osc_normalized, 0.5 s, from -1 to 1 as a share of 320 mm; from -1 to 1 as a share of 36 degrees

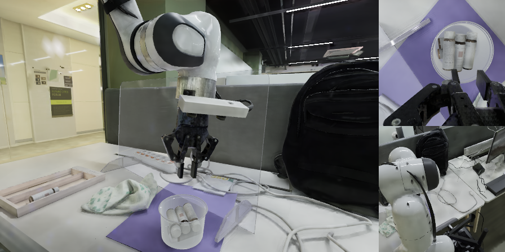R 456 -141 156, -7 6 -100, -72 69 9, 29. Camera 83 -337 327, 88 45 -14, 46 -89 1

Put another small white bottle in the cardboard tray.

[0.002, 0.001, -0.002, 0.000, 0.000, 0.000, 0.32]
